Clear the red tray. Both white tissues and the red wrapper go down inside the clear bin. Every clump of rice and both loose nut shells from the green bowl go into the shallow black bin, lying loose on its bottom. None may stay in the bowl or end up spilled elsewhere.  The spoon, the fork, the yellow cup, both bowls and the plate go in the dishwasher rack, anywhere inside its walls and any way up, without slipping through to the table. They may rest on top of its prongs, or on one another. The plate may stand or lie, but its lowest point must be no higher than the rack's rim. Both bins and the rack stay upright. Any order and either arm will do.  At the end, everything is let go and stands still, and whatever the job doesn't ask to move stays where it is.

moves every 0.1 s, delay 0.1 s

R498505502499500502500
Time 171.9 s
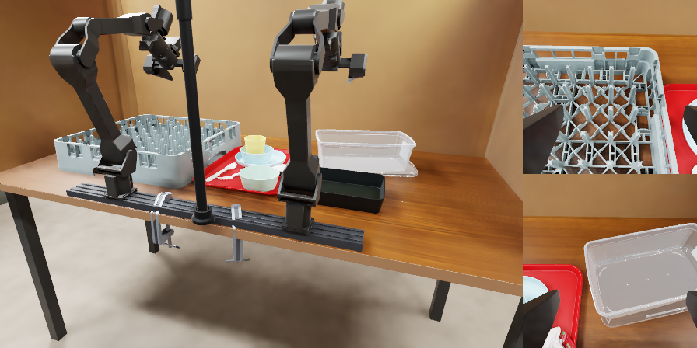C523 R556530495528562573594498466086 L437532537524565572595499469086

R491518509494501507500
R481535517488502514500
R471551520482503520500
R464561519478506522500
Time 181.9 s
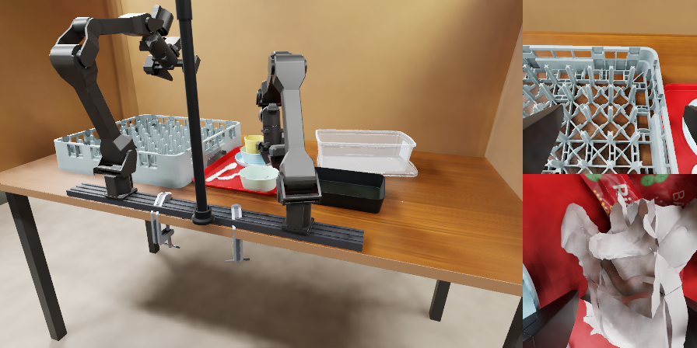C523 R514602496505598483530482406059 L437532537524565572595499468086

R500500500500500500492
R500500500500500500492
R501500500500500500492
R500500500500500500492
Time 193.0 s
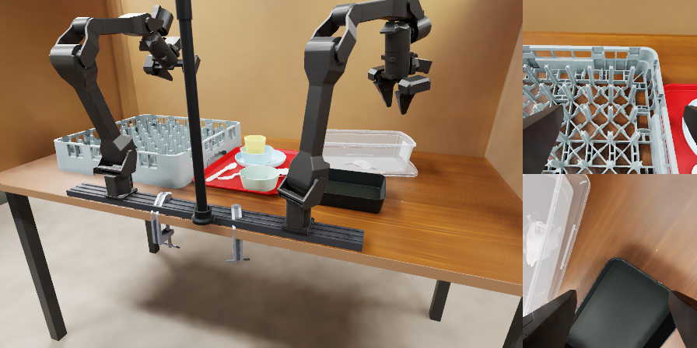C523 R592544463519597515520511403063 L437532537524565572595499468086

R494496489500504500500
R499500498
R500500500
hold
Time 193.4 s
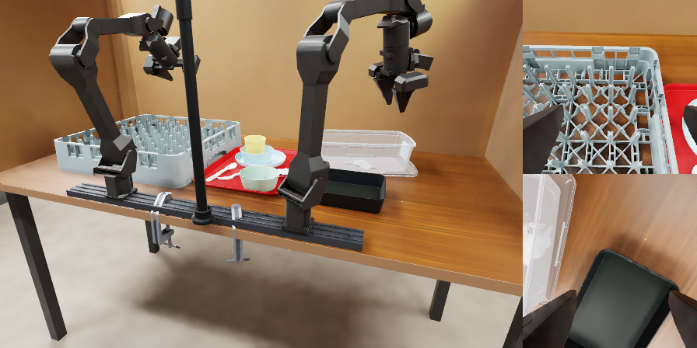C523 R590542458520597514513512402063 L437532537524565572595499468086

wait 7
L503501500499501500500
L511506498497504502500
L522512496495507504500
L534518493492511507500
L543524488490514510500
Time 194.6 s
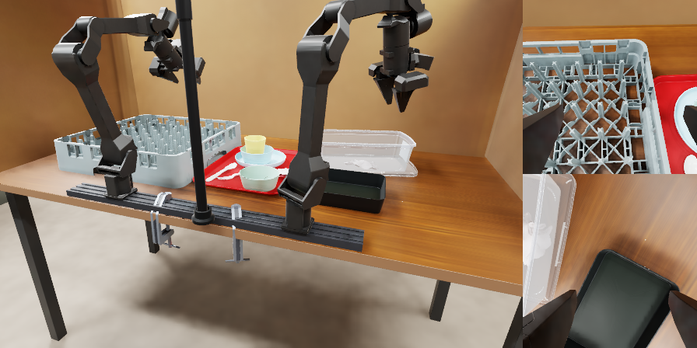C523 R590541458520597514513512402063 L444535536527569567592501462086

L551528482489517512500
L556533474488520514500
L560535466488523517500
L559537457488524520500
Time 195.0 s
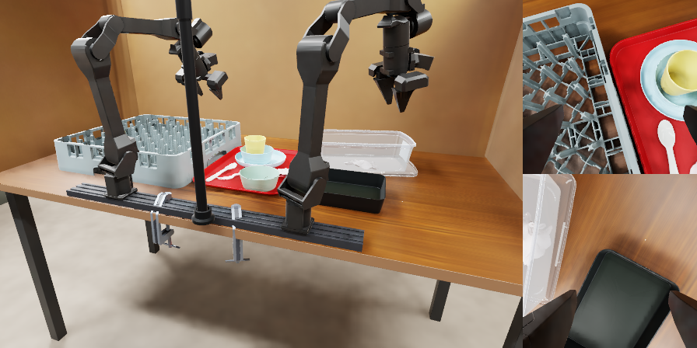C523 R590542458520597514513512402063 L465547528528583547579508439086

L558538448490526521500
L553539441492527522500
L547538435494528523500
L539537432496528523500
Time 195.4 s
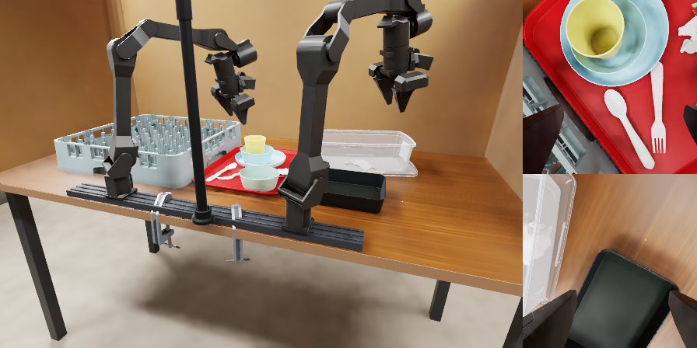C523 R590542458520597514513512402063 L487562506515595527547517414086

L530535431498527523500
L522533432499526522500
L515528436501525520500
L509525442502523518500
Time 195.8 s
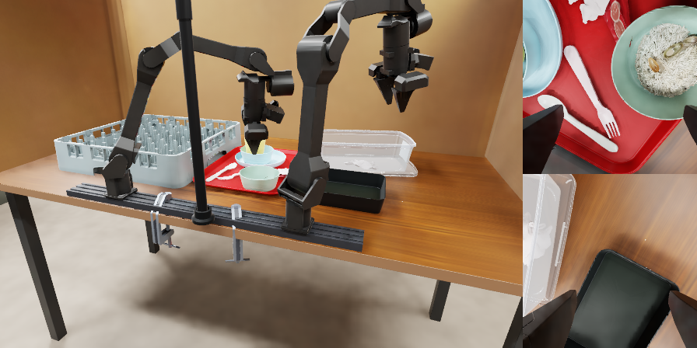C523 R590542458520597514513512402063 L499576478494597522506522403086

L504521451503520516500
L501517460503515513500
L500511471502511509500
L499507484501507505500
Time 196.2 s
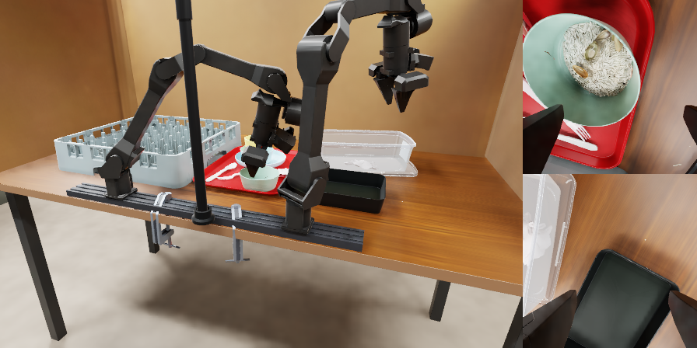C523 R590542458520597514513512402063 L501584460481594528476524406086

L499503495501503502500
hold
hold
hold
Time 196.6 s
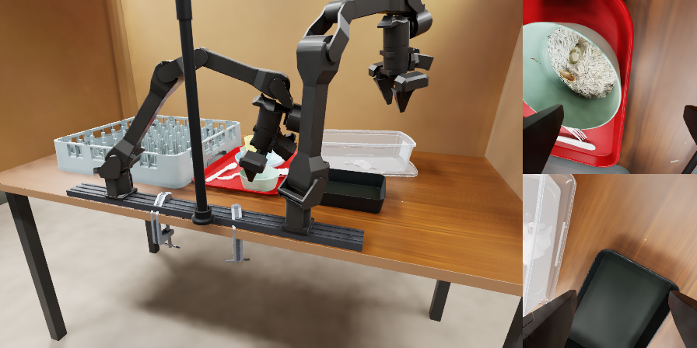C523 R590542458520597514513512402063 L500585457479593530471524407086

hold
L499505502500500500460
L498511504500500500460
L498514504500500500465
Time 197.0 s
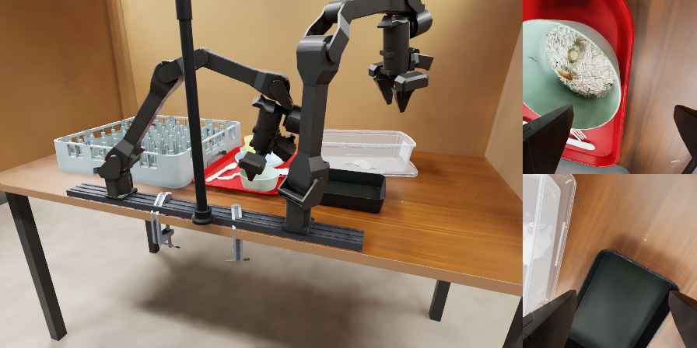C523 R590542458520597514513512402063 L500586457479593530471524407072

L499514505500500500486
L499509503500500500506
L499509503
L499511504
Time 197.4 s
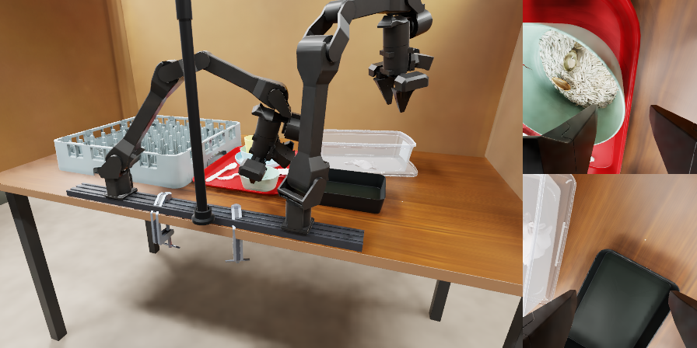C523 R590542458520597514513512402063 L499591459479593530471524407037

L499513505
L498512504
L498510503
L499505502500500500464
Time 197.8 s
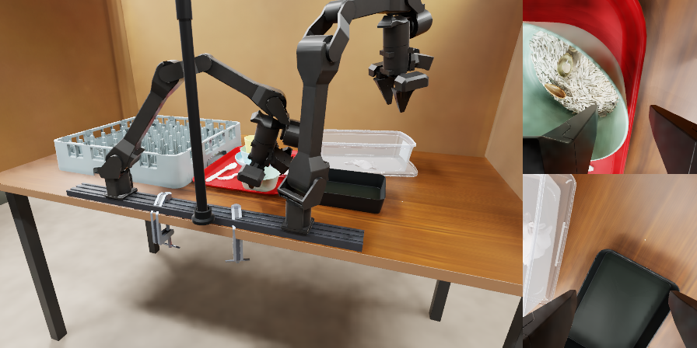C523 R590542458520597514513512402063 L498596461479593530471524407036

L500501500500500500464
L500500500500500500479
hold
hold
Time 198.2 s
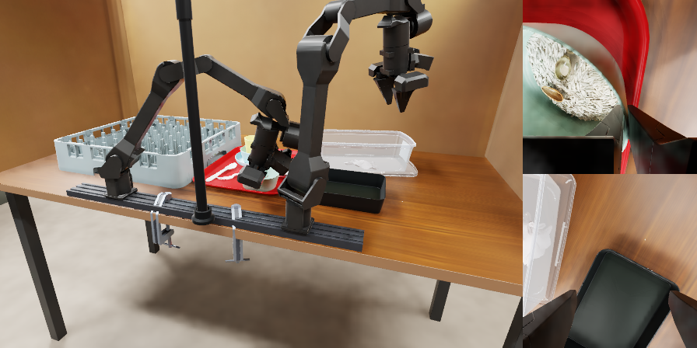C523 R590542458520597514513512402063 L498597461479593530471524407002

hold
L501494499499498498498
L501488499498497497499
L500484500498496497498
L500484500498496497499
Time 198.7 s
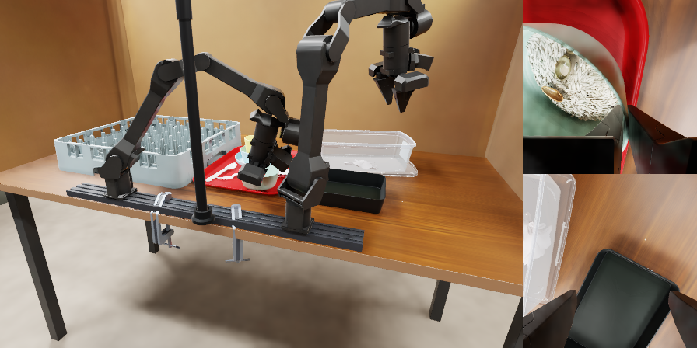C523 R590542458520597514513512402063 L499594461480594528474523406002

L500485500499496497499
L501485500499496497499
L501486500499497498499
L500492500
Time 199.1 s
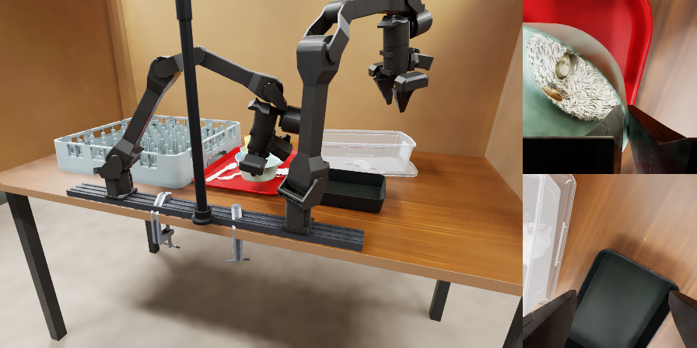C523 R590542458520597514513512402063 L499588461482595526480522405002

hold
hold
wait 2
L503500499499498498498
L509498499499494495499
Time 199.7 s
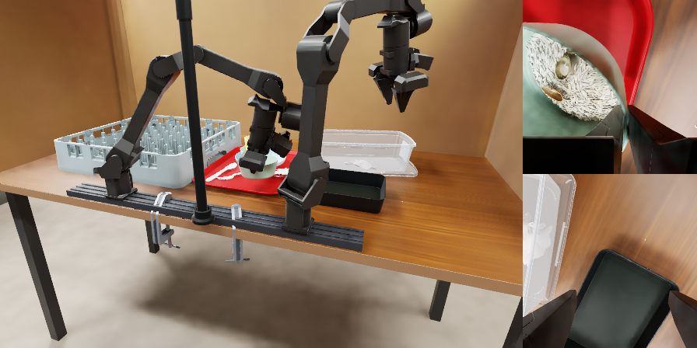C523 R590542458520597514513512402063 L499587461482595525481522404002

L518496497499489491499
L527493495498484486499
L534491494496480483499
L539488493494477481499
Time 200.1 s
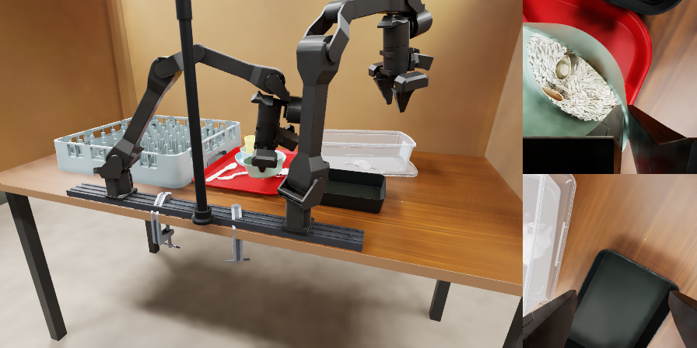C523 R590542458520597514513512402063 L506585459492597521501521402002

L543484493492475479499
L545480493490473478499
L546477492488473478499
L544475493487474480499
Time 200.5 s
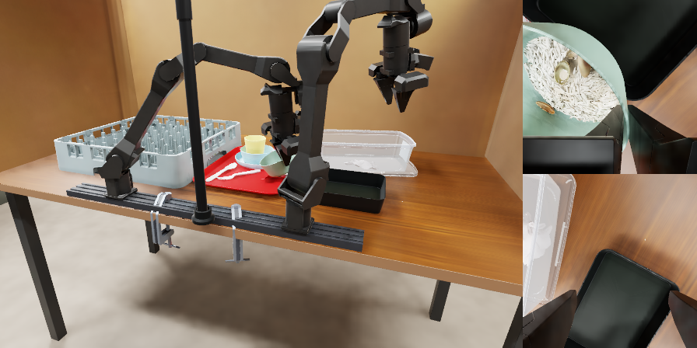C523 R590542458520597514513512402063 L523579456515598512540505408002

L540474493486476481499
L536473494486478483499
L532476495487481485499
L525479495489485488499
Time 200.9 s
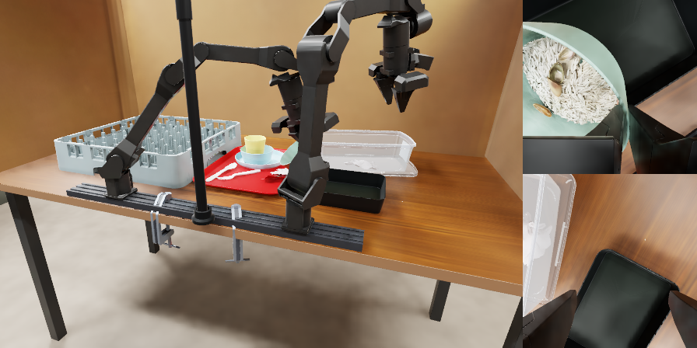C523 R590542458520597514513512402063 L539569454536593503566477428002

L518483497491490491499
L511489498494494495499
L504496500498497498499
hold
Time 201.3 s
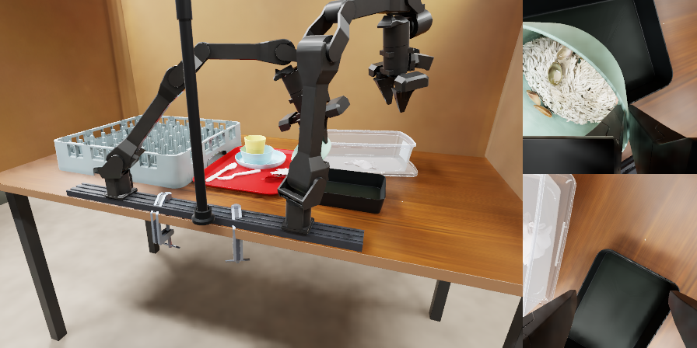C523 R590542458520597514513512402063 L546564453546589499571463440002

hold
hold
hold
L506502500500500497499
L512505501500500493499
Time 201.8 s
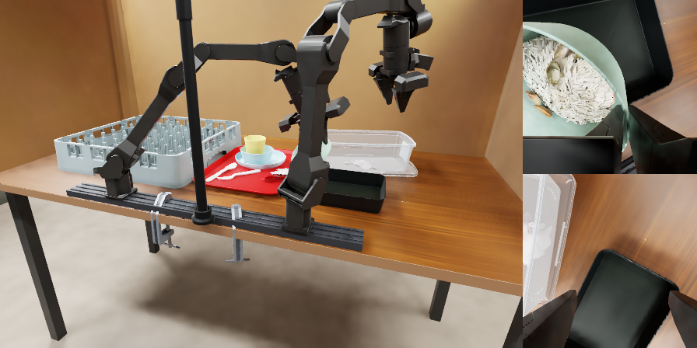C523 R590542458520597514513512402063 L546564453546589499571463441002

L514508501501500492499
L514507501501500492499
L513506501501500492499
L510504501501500494499
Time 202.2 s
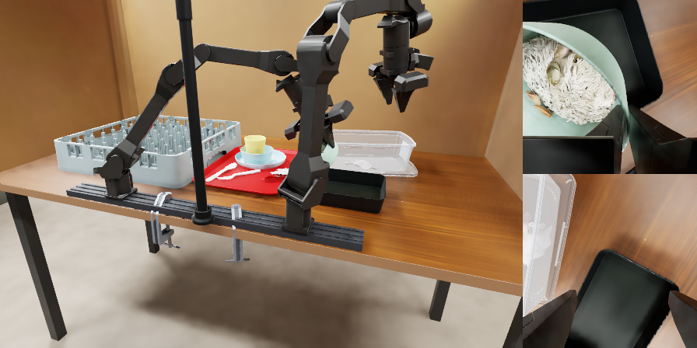C523 R590542458520597514513512402063 L551567453555583500567456441002

L510505501500500494499
L512506501500500494499
L513508501501501493499
L514507501501500492499
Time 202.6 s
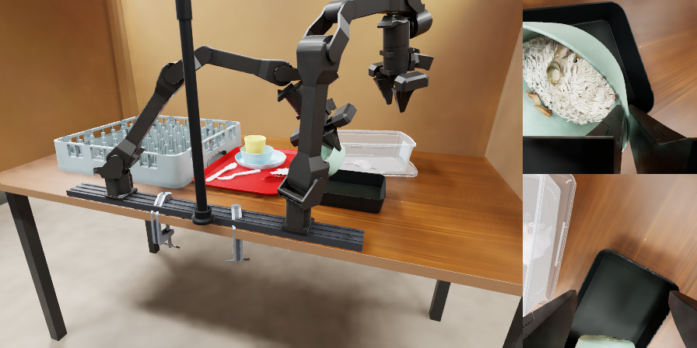C523 R590542458520597514513512402063 L556569454563578501563450440002

L513509501501500492499
L510505500500500494499
L510505500500500495499
L512506501500500494499
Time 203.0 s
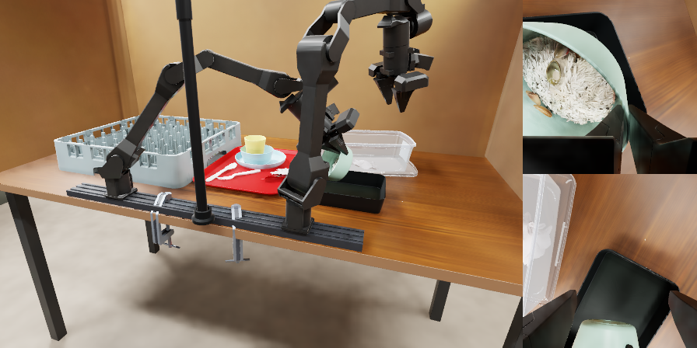C523 R590542458520597514513512402063 L561572454570571501557445440002

L513508501501500493498
L512507500501500493499
L511506500501500493499
L510505501500500494499
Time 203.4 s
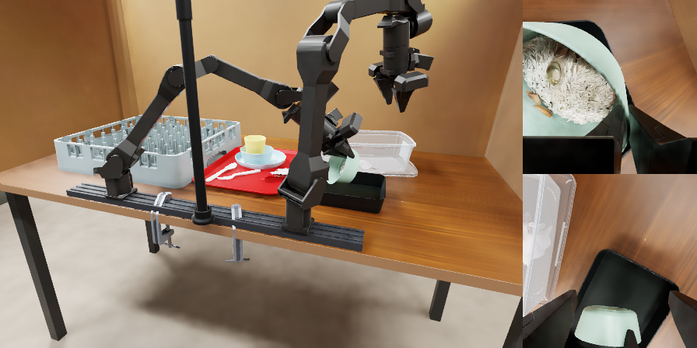C523 R590542458520597514513512402063 L565574454577564502552440440002

L506504501500501496499
L503502501501501491499
L501500500501500483499
L500500499502500479499
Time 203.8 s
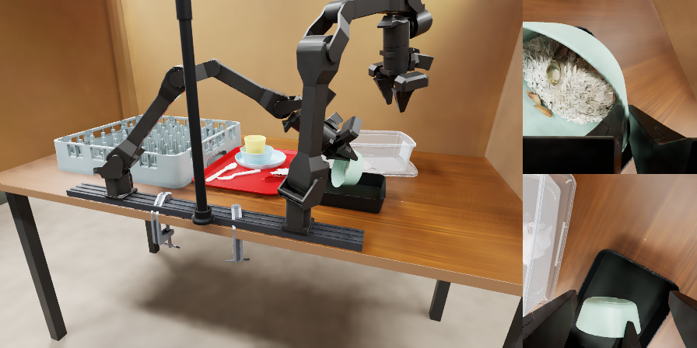C523 R590542458520597514513512402063 L568576455583555502545435439002

L500498500502500479499
L500498500502500479499
L500498500501500479499
L500499500501500479499
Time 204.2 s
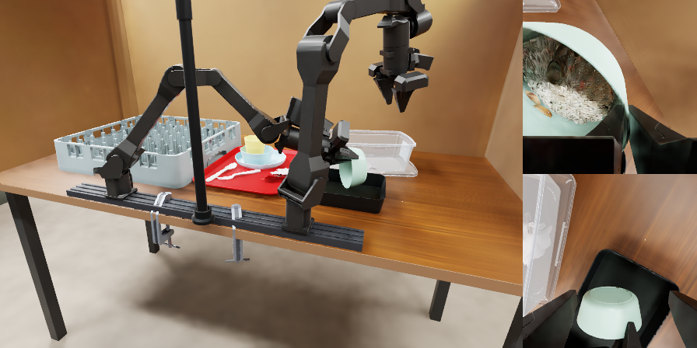C523 R590542458520597514513512402063 L568575455596528503523426437002

L500499501502500480499
L500500499501500488499
L500501500501500496499
hold
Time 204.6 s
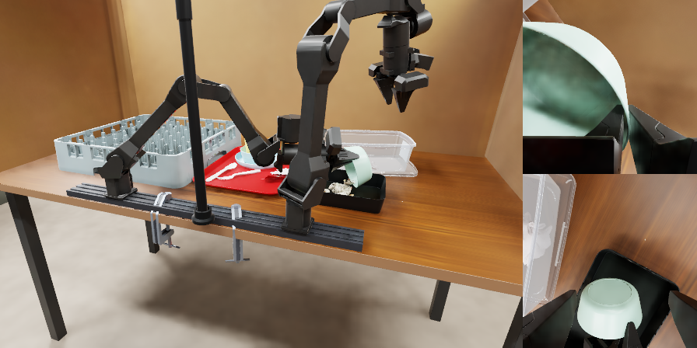C523 R590542458520597514513512402063 L569574455600506503507424436002

hold
L499499499499500509499
L498495500499500517499
L497493500498500521499
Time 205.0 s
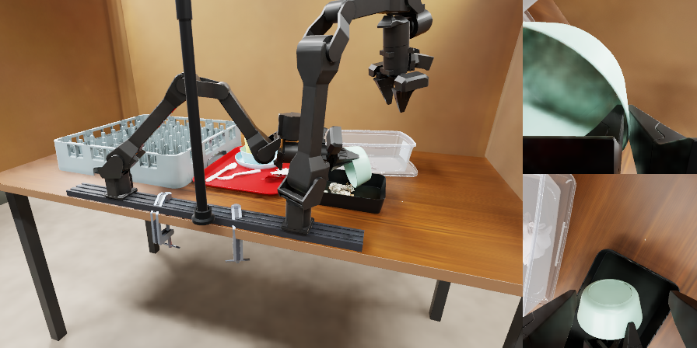C523 R590542458520597514513512402063 L568574455599514503512424436002

L497493500498500521499
L497493499499500521499
L497492500499500520499
L497492500499500520499
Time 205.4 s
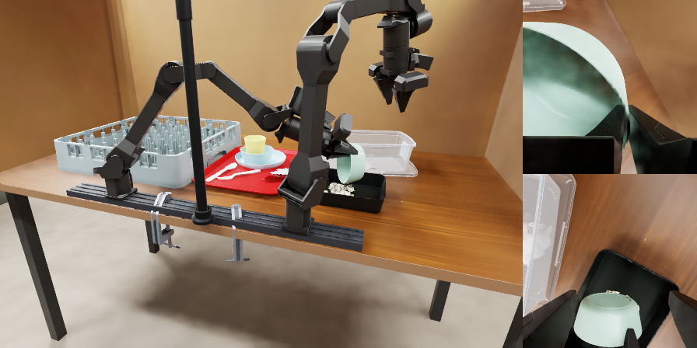C523 R590542458520597514513512402063 L567571455591542503535430438002

L497493501498500521499
L497492500498500521499
L497494501498500521499
L498496500499500512499
